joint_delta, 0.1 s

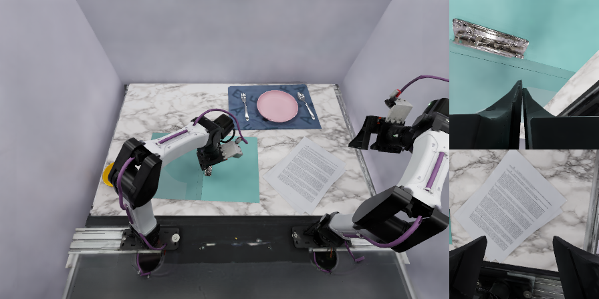R joints -40 78 80 -68 -32 -30, 258 -422 237, 61 18 -77, 2 -98 -22, 81. L joints -40 105 78 -60 2 32, 251 114 82, 1 -5 -100, -95 -30 1, 0. Camera -108 44 852, 49 -1 -87, -1 -100 0

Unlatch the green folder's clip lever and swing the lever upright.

R498503500499502502501 L499500500505508501500
